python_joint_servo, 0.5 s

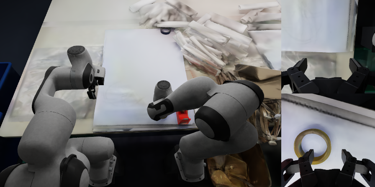R joints 6 -6 28 -166 11 160 144, 292 -103 68, -2 1 -100, -24 97 1, 58. L joints 0 -40 -1 -153 0 113 45, 334 278 301, 0 2 -100, -100 2 0, 85. Camera -148 31 1096, 49 -2 -87, -5 -100 -1
right.servo_j([0.104, -0.106, 0.480, -2.899, 0.186, 2.793, 2.521])
right.gripper.move(0.058)
left.servo_j([0.001, -0.693, -0.018, -2.671, 0.009, 1.975, 0.789])
left.gripper.move(0.085)

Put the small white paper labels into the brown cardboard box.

right.servo_j([0.115, -0.460, 0.303, -2.887, 0.159, 2.424, 2.154])
right.gripper.move(0.078)
